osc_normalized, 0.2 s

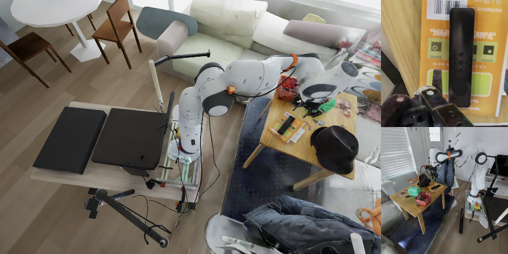R 562 162 697, 3 11 -99, 82 -57 -4, 57. Camera 68 -441 1499, -7 47 -88, 99 15 0

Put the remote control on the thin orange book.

done
